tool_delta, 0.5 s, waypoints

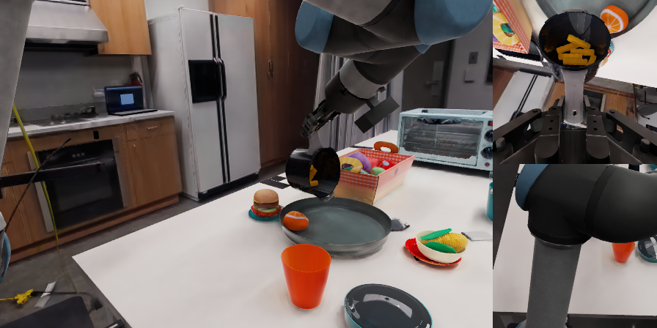R 137 111 655, -36 62 70, -74 26 -61, 22. Camera 356, -1 27 96, 100 5 0

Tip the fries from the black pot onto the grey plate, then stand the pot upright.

R537507490507471505478
